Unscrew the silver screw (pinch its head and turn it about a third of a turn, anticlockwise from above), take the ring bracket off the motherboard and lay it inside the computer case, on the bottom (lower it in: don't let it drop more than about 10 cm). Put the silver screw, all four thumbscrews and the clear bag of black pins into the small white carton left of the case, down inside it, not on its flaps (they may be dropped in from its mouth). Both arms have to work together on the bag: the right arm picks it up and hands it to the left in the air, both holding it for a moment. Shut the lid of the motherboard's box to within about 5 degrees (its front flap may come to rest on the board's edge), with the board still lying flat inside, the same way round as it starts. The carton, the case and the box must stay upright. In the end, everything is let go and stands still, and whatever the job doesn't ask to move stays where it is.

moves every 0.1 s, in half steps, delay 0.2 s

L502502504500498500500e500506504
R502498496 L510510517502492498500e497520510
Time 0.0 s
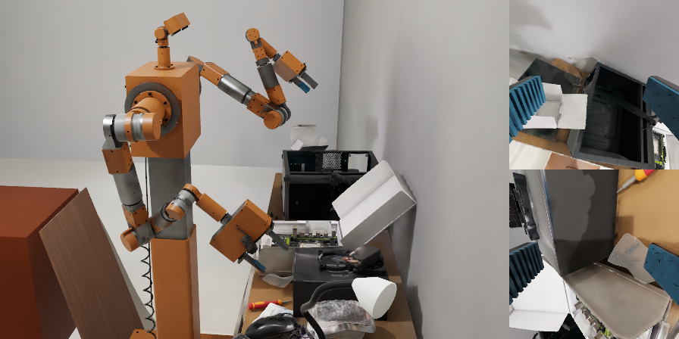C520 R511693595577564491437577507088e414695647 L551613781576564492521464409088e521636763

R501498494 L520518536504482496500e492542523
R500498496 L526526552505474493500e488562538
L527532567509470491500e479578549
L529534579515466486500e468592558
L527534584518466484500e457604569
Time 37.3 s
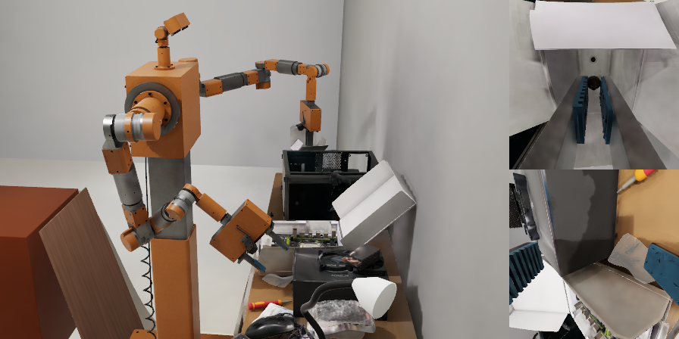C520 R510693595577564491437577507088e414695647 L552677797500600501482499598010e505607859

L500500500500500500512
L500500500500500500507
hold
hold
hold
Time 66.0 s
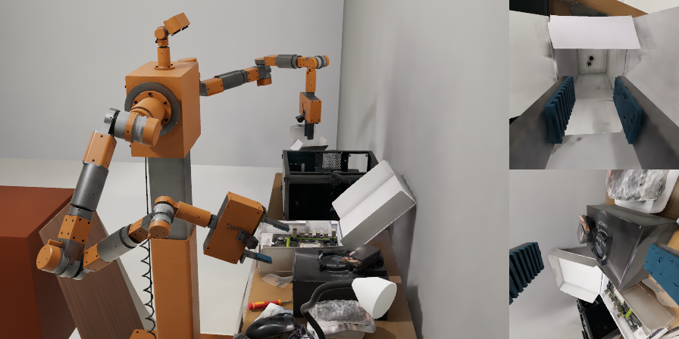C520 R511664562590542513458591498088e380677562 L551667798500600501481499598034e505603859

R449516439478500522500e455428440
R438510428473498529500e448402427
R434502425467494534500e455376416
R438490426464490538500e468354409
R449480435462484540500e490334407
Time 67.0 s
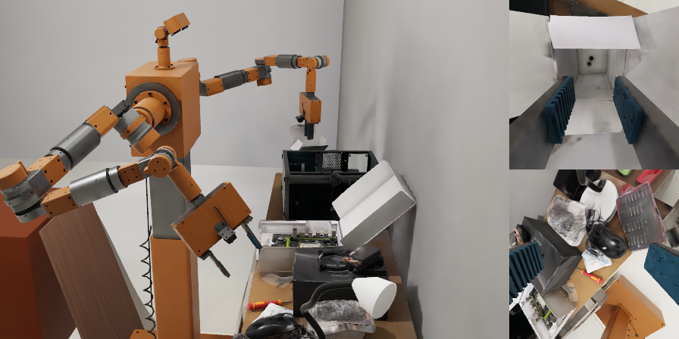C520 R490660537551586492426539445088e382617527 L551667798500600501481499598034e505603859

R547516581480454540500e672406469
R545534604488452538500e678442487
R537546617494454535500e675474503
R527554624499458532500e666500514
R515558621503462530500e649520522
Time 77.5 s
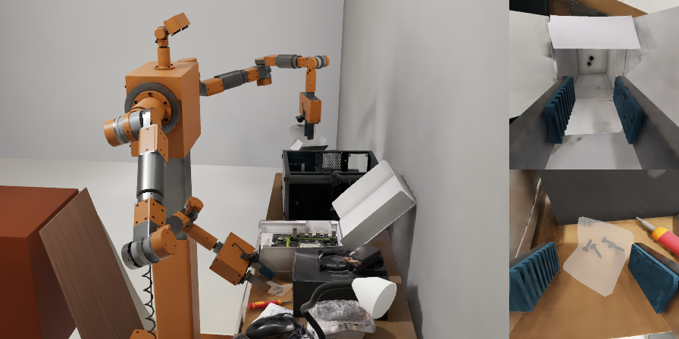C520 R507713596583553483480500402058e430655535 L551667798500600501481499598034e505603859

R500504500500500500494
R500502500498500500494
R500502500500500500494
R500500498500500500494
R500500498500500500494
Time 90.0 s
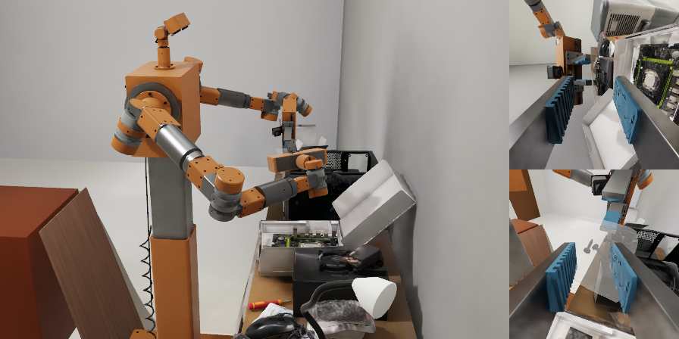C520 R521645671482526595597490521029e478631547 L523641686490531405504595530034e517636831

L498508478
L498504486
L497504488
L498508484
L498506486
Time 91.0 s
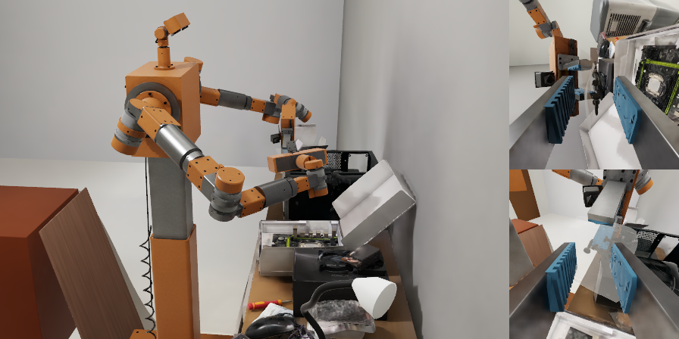C520 R521645671482526595597490521029e478631547 L521644678490531405503595530034e519637825

L500500500500500500466
L500500500500500500476
L500500500500500500488
L500500500500500500494
L500500500500500500494
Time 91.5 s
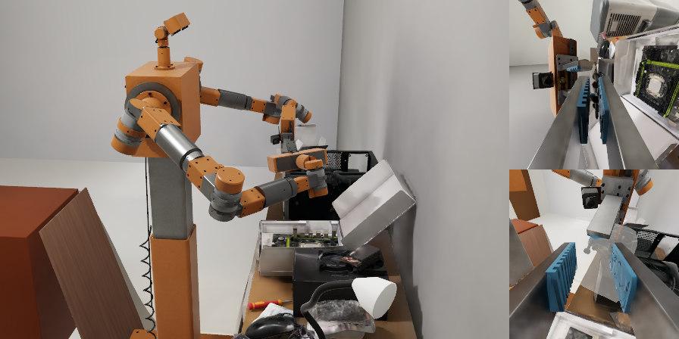C520 R521645671482526595597490521029e478631547 L521644677490531405503595530006e520637824

L500500500500500500495
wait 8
R500502500500500500526
R500500500500500500526
R500500500500500500517
R502500500500500500505
hold
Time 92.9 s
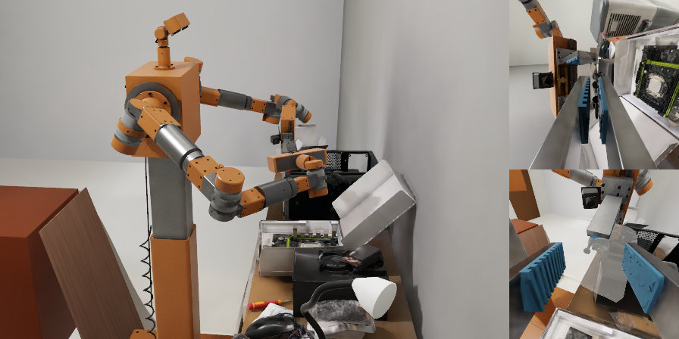C520 R521645671482526595597490521054e478631547 L521644677490531405503595530006e520637824

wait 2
R502498496
R501498492
R501498490
R501498492
R503498492
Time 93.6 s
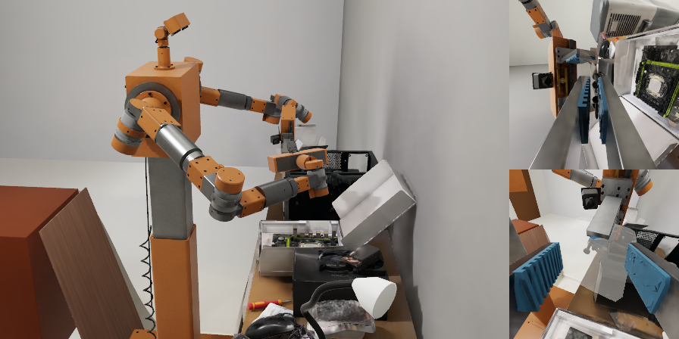C520 R521644670482526595597490522054e478631547 L521644677490531405503595530006e520637824

R503498492
R501498494
R502498496
R503490492 L501490506
R502482486 L502482514
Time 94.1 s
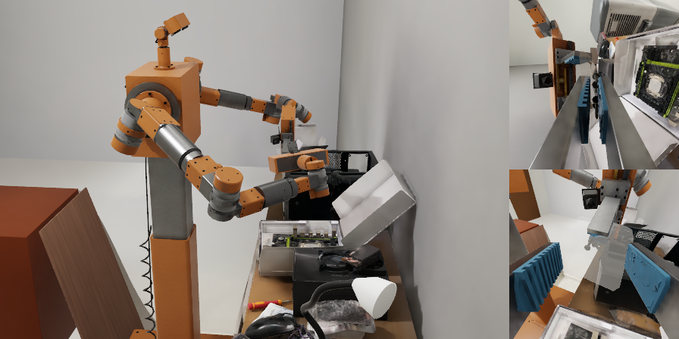C520 R522644668482526595597490521054e477630546 L521644677490531405503595530006e520637824

R503488490 L501486510
R502496498 L502496502
hold
hold
hold
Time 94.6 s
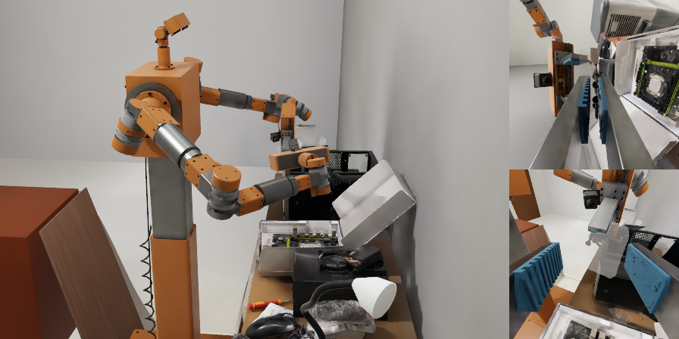C520 R523642666482526595597490521054e477629546 L521643678490531405503595530006e520634826

L503502506504500500495e502492504
L512512521512502497495e505476510
L525524542522502496495e506458519
L542532568534500494495e507440529
L554528591542498494495e504424538
L565520614546494493495e499414544
L571510635548490495495e491408549
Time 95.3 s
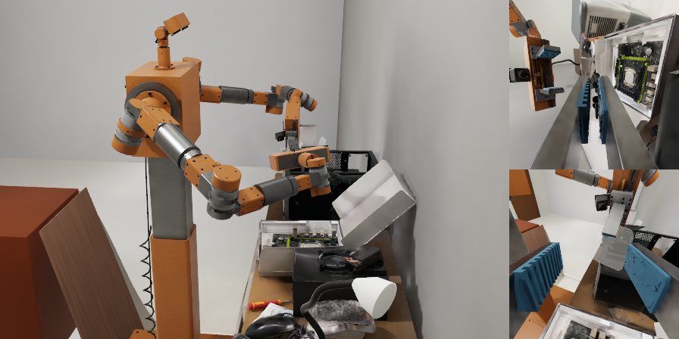C520 R523642666482526595597490521054e477629546 L528649692490553416507585553006e520623831

L573496651548486497495e485406552
L568482662546482499495e477408551
L556468663544480501495e473414549
L543456656540478502495e470424543
L531452641532478503495e468436540
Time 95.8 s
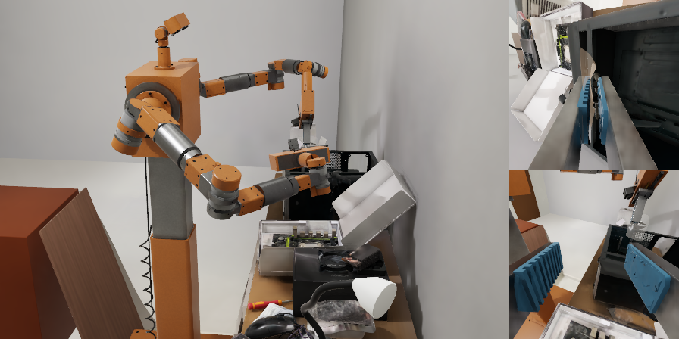C520 R523642666482526595597490521054e477629546 L545649733499585447498553585006e517601843

L519454619526482503495e469448533
L510462589518486502495e477462525
L505476550510490501495e486480516
L502492518e494492505
L502498504
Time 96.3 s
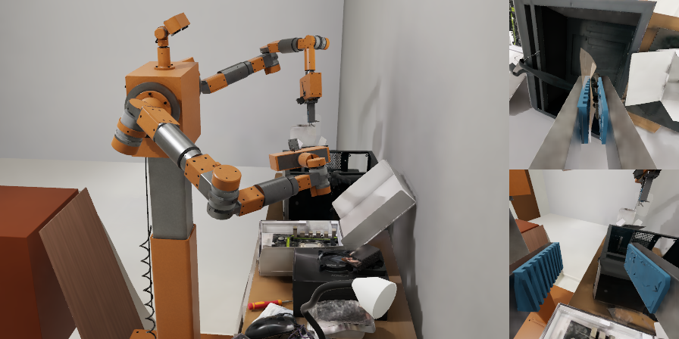C520 R523642666482526595597490521054e477629546 L549639761503594467483533593006e511589851

hold
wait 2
L509534543512490503495e493506511
L523602642537470508495e477516533
L519642717554454512495e465524548
L502612685545462511495e470522539
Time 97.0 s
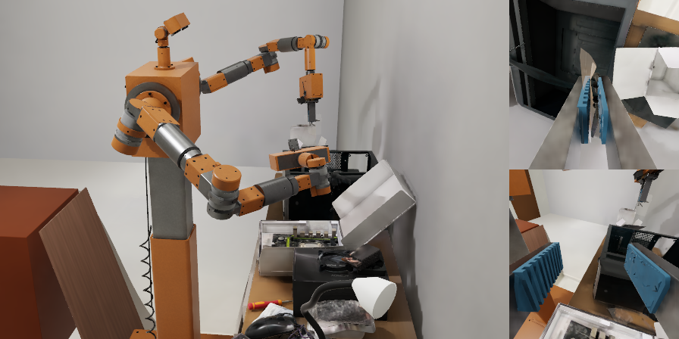C520 R523642666482526595597490521054e477629546 L552648774504598480473520594006e509589853

L495546581519484506495e488510515
L498510514
hold
hold
hold
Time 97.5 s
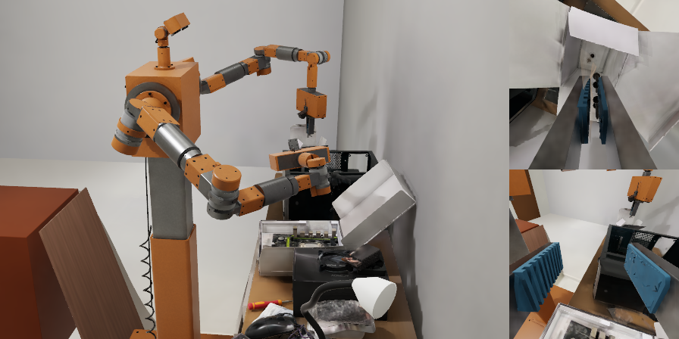C520 R523642666482526595597490521054e477629546 L552663798500600500456500590006e504592859

L502510498
L502520498
L500524498
L500526498
L500526498
L500526496
L500526496
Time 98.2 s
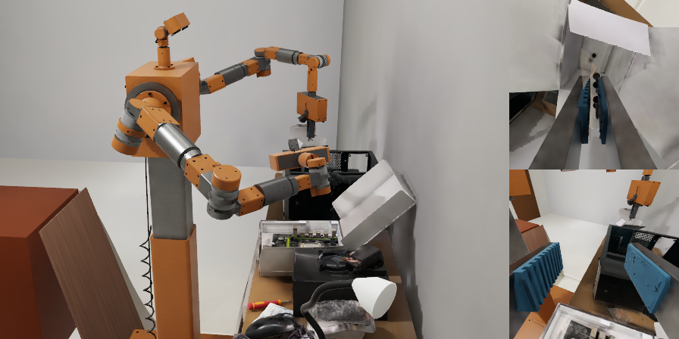C520 R523642666482526595597490521054e477629546 L553668798501600500456500590006e505594859

L502524498
L502524498
L500526498
L500526498
L500524498
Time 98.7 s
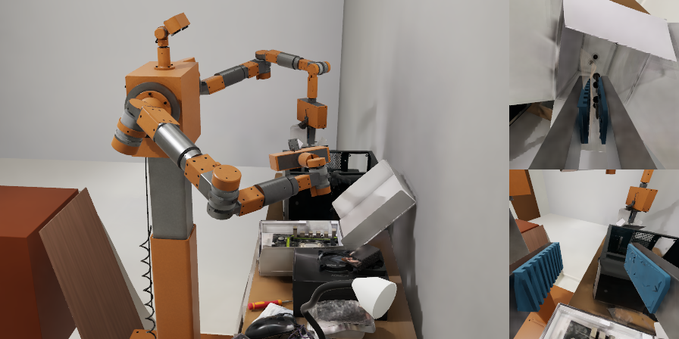C520 R523642666482526595597490521054e477629546 L554674797501600500456500590006e506597859

L500514498
L500506498500500500525
L500502500500500500525
L500500500500500500518
L500500500500500500506
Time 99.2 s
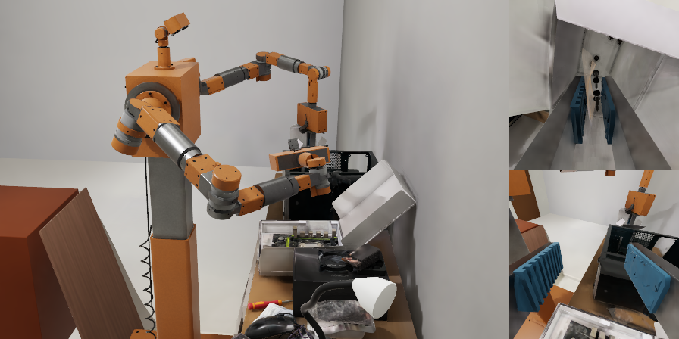C520 R523642666482526595597490521054e477629546 L554678796501600500456500590024e506598858

hold
hold
hold
L500488500
L500478500
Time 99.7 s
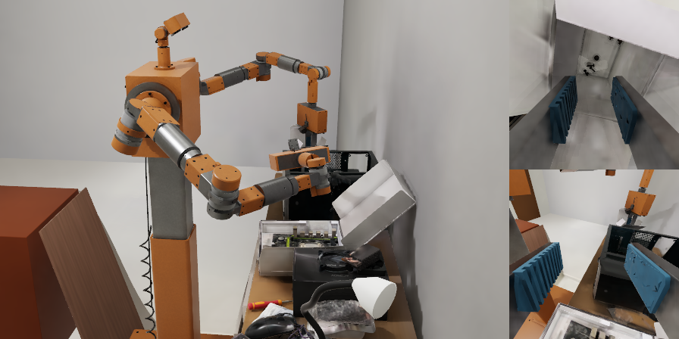C520 R523642666482526595597490521054e477629546 L554678796501600500456500590030e506598858

L500474500
L500472500
L502472500
L502472500
L500472500
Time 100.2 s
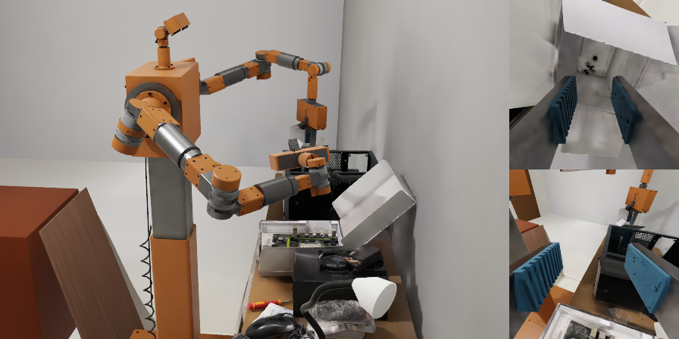C520 R523642666482526595597490521054e477629546 L553672797500600500456500590030e506596858

L500472500
L502484500
L502496500
hold
hold
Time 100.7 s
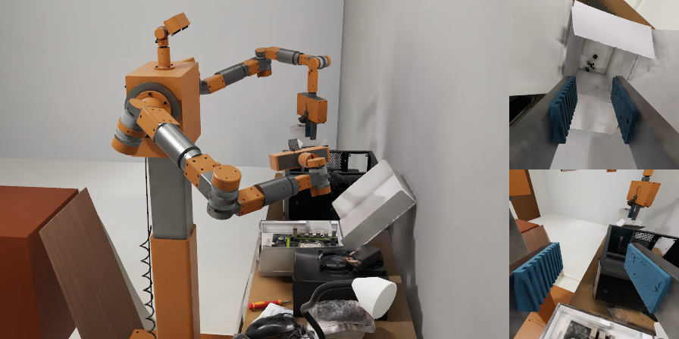C520 R523642666482526595597490521054e477629546 L553667797500600500456500590030e506594858

R500504500e500500500
R496510500496500504500e502500502
R490518503491500509500e504498504
R486528503485498512500e507498505
R482538504479498514500e511496509
R480544504476500517500e511494509
R478550500474500519500e513494509
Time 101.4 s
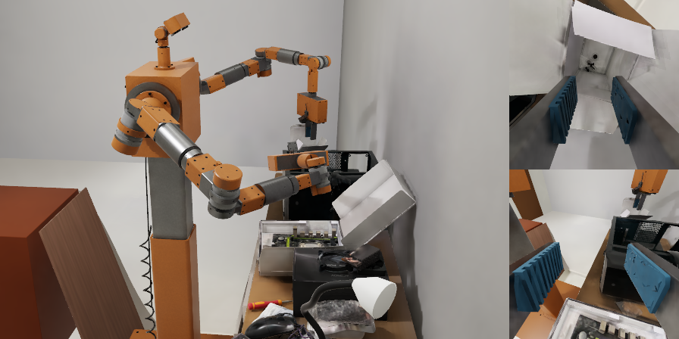C520 R520648667479534592598501522054e478628547 L553667797500600500456500590030e506594858

R478556498470502519500e515492512
R479562494464504520500e515492512
R481564488462508520500e518490514
R486566483460510520500e518490514
R488568479458512519500e520488518
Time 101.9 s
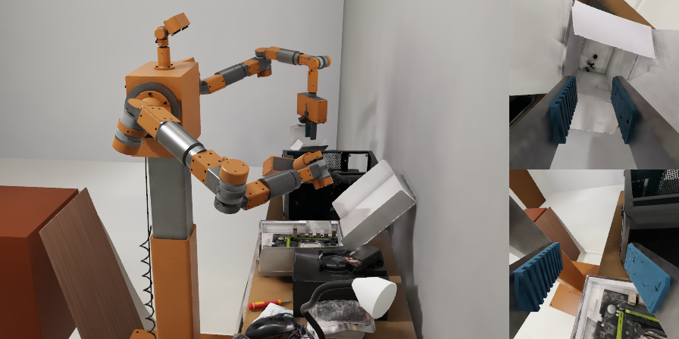C520 R515664665474556579596526514054e482626550 L553667797500600500456500590030e506594858

R493568475456518517500e520488516
R498566466455520515500e518486516
R504562463455522511500e518486518
R510556461454526507500e518486518
R515550456456528505500e518486518
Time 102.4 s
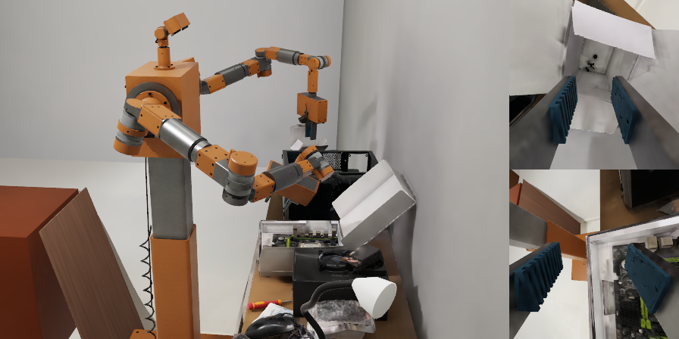C520 R514682657475580554590540483054e486623554 L553667797500600500456500590030e506594858

R519544454458530503500e516486516
R523540455462530498500e516486516
R525532455465530496500e514486515
R527526455467530493500e514486515
R530520459471528491500e514488515
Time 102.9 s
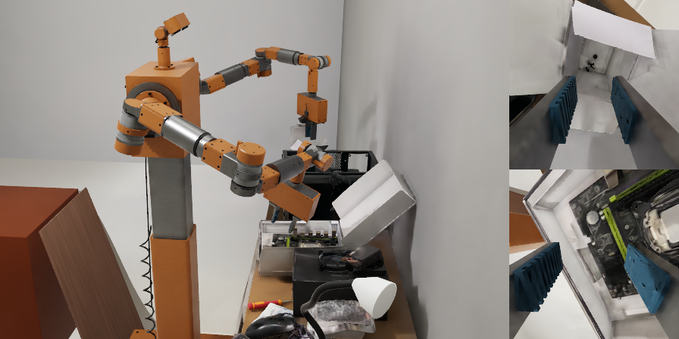C520 R519694644485595526578527444054e491619558 L553667797500600500456500590030e506594858

R528514463475526491500e512490515
R527510467479524490500e509490513
R523506473483520490500e509490511
R518504478485514492500e507492509
R514502484489510495500e505496508
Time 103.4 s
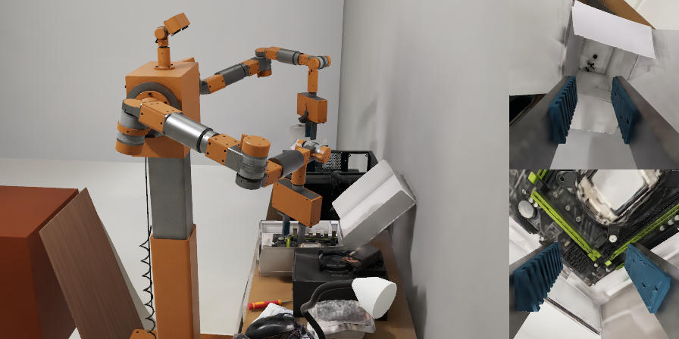C520 R526698634497600506564506423054e493617561 L553667797500600500456500590030e506594858

R509500491496506496500e502498504
Re500498500
hold
hold
hold
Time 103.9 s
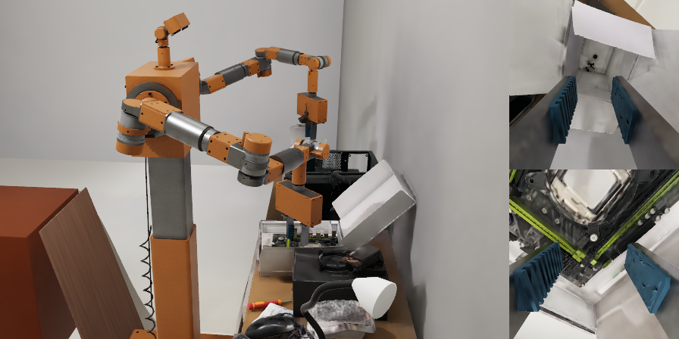C520 R528698632500600501560500420054e494616562 L553667797500600500456500590030e506594858

hold
R500504502500500500495
R502508502500500500495
R502510502500500502494
R502508502500500502494
R502506502500500500494
R502506502500500500494
R500506502500500500494
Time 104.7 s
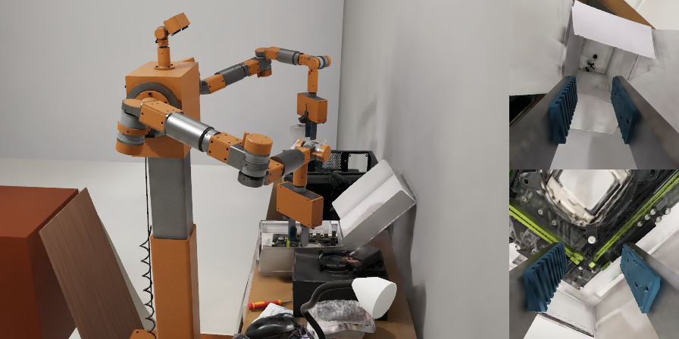C520 R529699632500600500560501420044e494617563 L553667797500600500456500590030e506594858

R500506502500500500494
R500504500500500500494
R502504500500500500494
R502506502500500500494
R500506502500500500494
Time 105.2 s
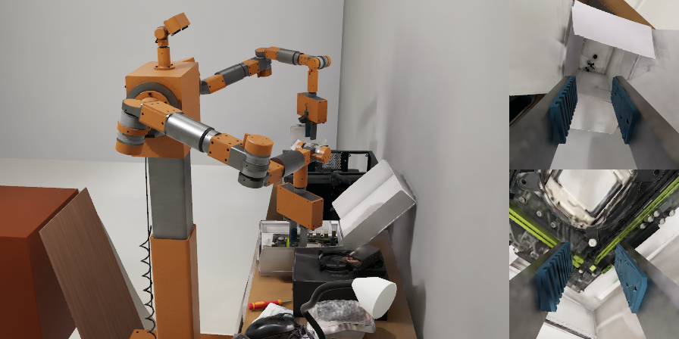C520 R529701632500600500560501420034e495617563 L553667797500600500456500590030e506594858

R500504500500500500494
R502504500500500500494
R500506502500500500494
R500506502500500500494
R502504502500500500495
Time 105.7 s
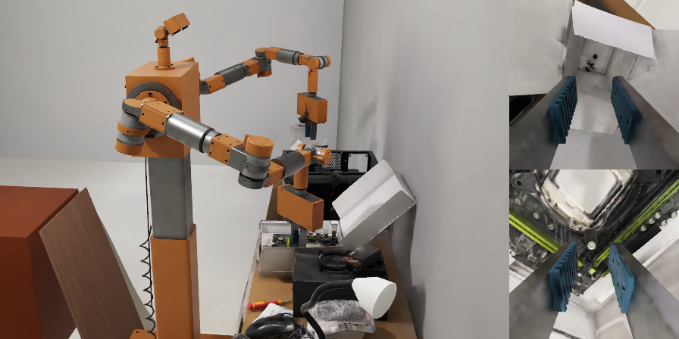C520 R529702633500600500560500420025e495618563 L553667797500600500456500590030e506594858

R500504500
hold
hold
hold
hold
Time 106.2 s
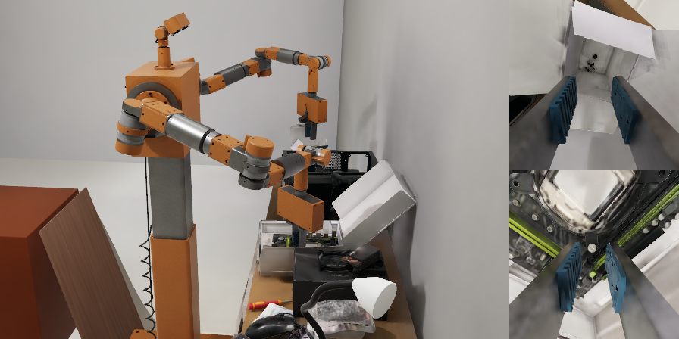C520 R529703633500600500559500420020e495619564 L553667797500600500456500590030e506594858

R500506502
R500512502
R500514502
R500512502
R498514502
R498514502
R498508500500500500480
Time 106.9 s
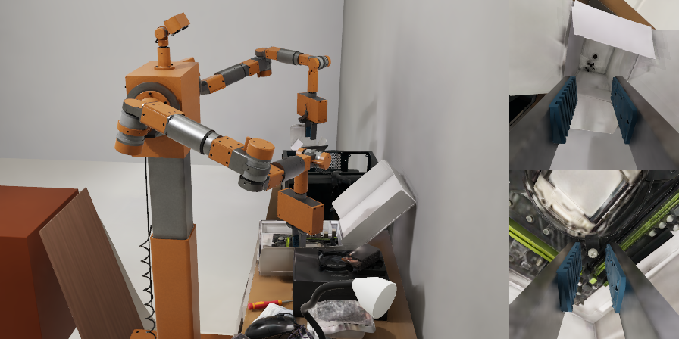C520 R529706633500600500559500420020e495620564 L553667797500600500456500590030e506594858

R500502500500500500480
R500500500500500500489
R500500500500500500494
R500500500500500500494
R500500500500500500494
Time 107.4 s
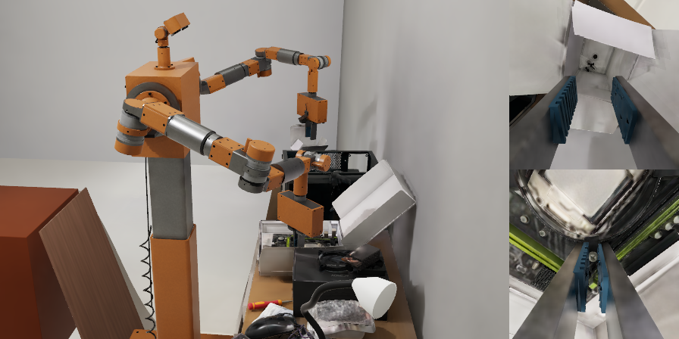C520 R529707633500600500559500420007e495620564 L553667797500600500456500590030e506594858

R500500502500454500494
R500500500500408500494
R500500500500396500494
R500500500500396500494
R500500500500396500494
R500500500500396500494
R500500498500396500493
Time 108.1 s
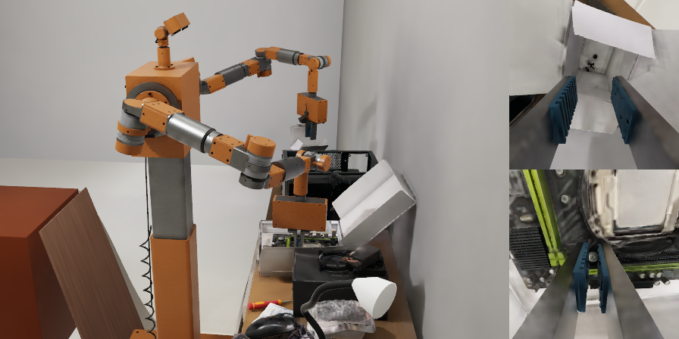C520 R530707633500600500600500502007e495618565 L553667797500600500456500590030e506594858

R502500500500396500494
R500500500500396500494
R500500500500396498493
R500502500500396498493
R500502500500396500493
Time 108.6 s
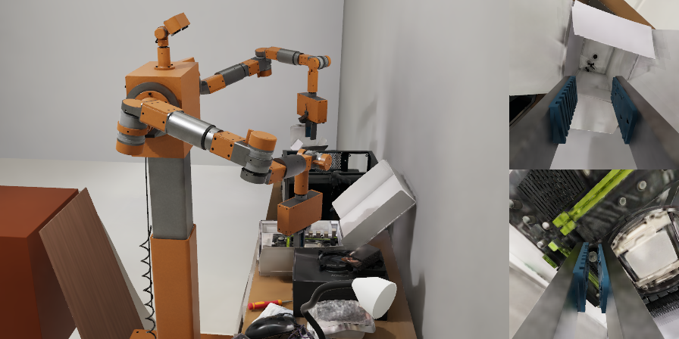C520 R530706633500600500552500585007e496615565 L553667797500600500456500590030e506594858

R498494500500440500493
R498486500500488500493
R500480500
R502474500
R502482500
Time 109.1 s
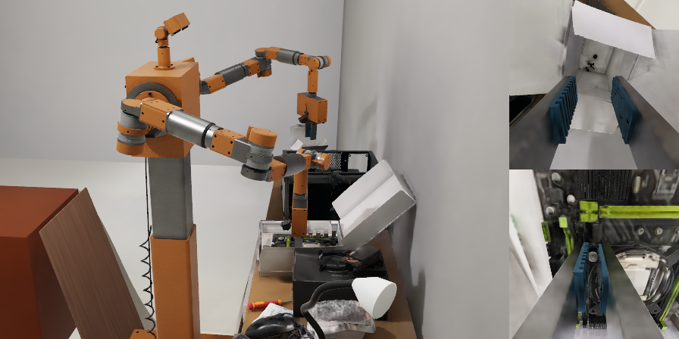C520 R529705634500600500509500600007e496613565 L553667797500600500456500590030e506594858

R502482500
R500476500
R500484500
R500496500
R500500500
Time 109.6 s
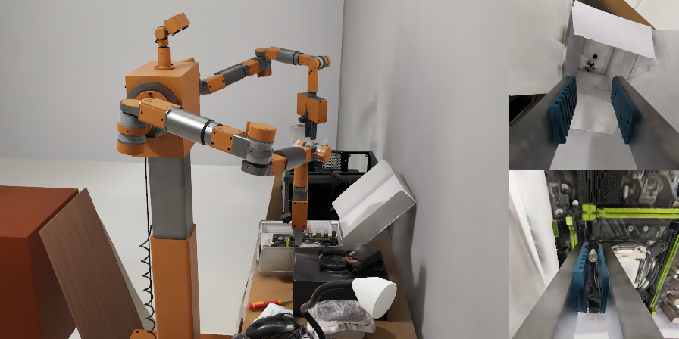C520 R530700634500600501509499600007e496610564 L553667797500600500456500590030e506594858

hold
R497488525510500499493e498500496
R487454586536500498493e488504481
R479402645566500495493e474508463
R474350666582502491493e465510452
R470320648582502491493e462510450
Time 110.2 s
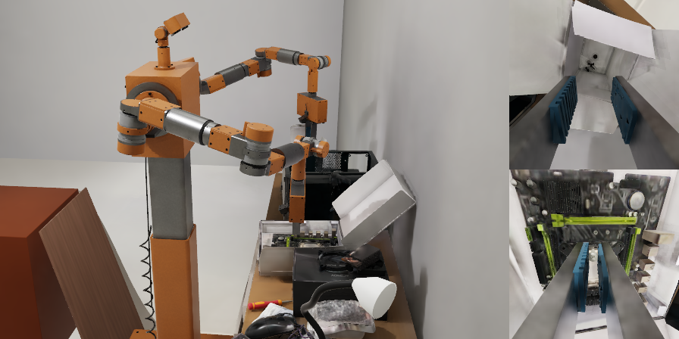C520 R527689652502596527509473596007e494610561 L553667797500600500456500590030e506594858

R471326608570502492493e465508457
R482382556544502495494e477504472
R494454517516502498494e491502489
R498494502
hold
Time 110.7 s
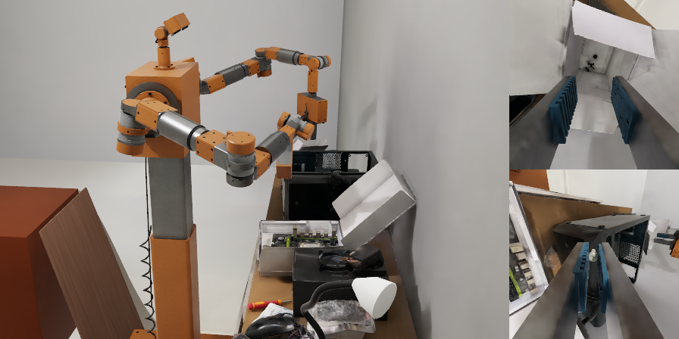C520 R521654677507570571507429570007e487612552 L553667797500600500456500590030e506594858

hold
hold
L501496488498508498500e504498496
L498488462494526497500e507498493
L495476432489546491500e511498487
L491468413485560488500e512496485
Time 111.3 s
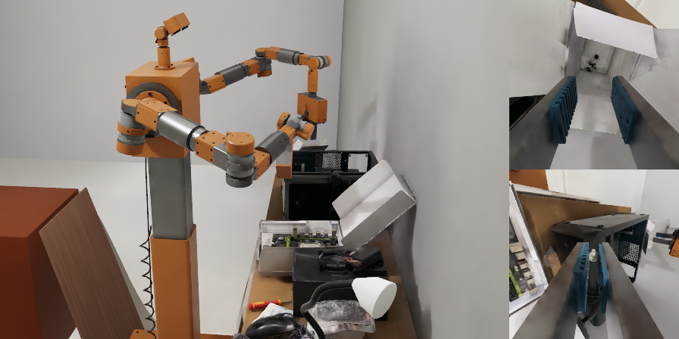C520 R521654676507570571508429570007e487612552 L553666793501600498464502593030e506593857

L486468411485562488500e512496485
L486472425487552487500e511496487
L489480453493534491500e507498491
L494492483498512496500e504498496
L500498496
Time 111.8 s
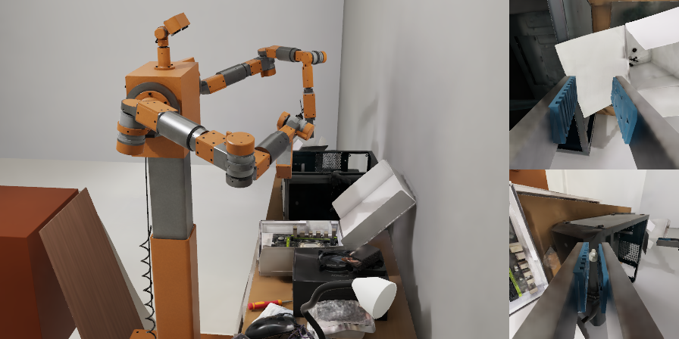C520 R521654676507570571508429570007e487612552 L550659774508598484512515598030e508593854

hold
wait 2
L499502494500504500500e504500496
L501502476498514498500e509502489
L501504450493524495500e516506480
L500506426491536491500e523510471
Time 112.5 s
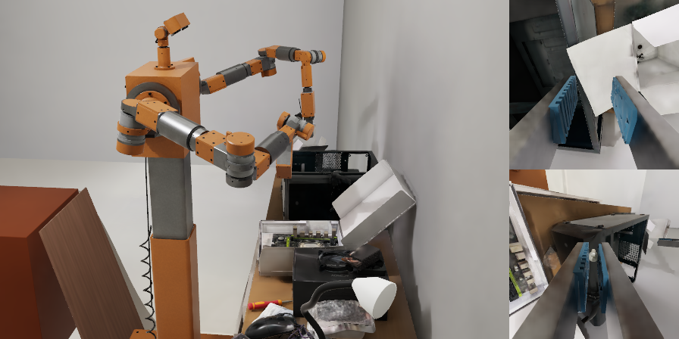C520 R521654676507570571508429570007e487612552 L550658771508598483518516597030e510593852

L496508406489546487500e530512461
L490508388486552485500e533516454
L481506375484558484500e534520446
L471504364482562482500e536522440
L463502359480564480500e535526436
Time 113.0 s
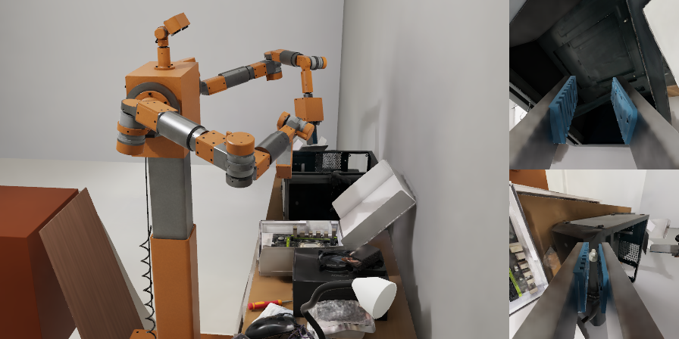C520 R521654676507570571508429570007e487612552 L549660745509594467559521578030e517596842

L455498358478564478500e531530434
L445494359477562476500e529530434
L439490366475558477500e525530435
L436486376476552478500e520532440
L438482392476546480500e516530444
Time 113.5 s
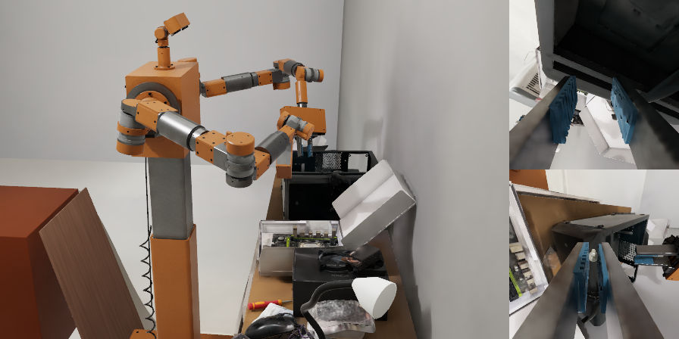C520 R521654676507570571508429570007e487612552 L537658708503583445595515526030e525603826

L442482408478540482500e513526450
L450484427482532486500e510522459
L462486446487522489500e507516469
L479492470491512493500e502510482
L491498489496504498500e501504494
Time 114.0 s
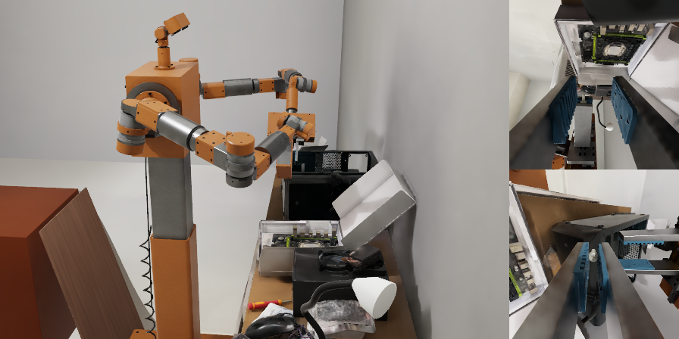C520 R521654676507570571508429570007e487612552 L524654685493572431600501492030e528609815

hold
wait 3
L500504496
L499508492
L497510490
L497508492
